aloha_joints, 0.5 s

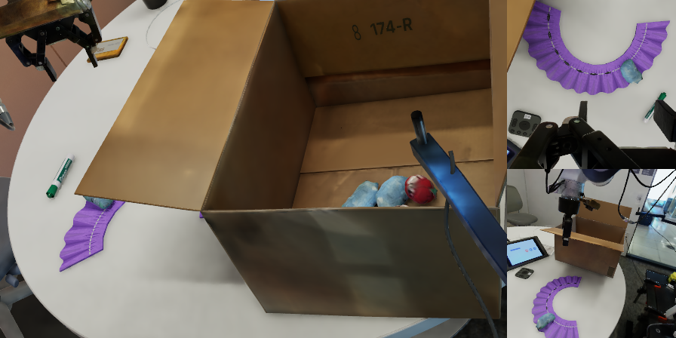R joints 6 24 12 -89 4 115 -17, 648 222 342, -2 14 -99, -53 84 13, 68. Camera -4 -561 871, 56 48 -67, 31 -88 -36
[0.111, 0.420, 0.205, -1.560, 0.065, 2.009, -0.298, 0.77]

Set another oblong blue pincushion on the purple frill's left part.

[0.042, 0.379, 0.139, -1.507, 0.106, 1.810, -0.182, 0.84]
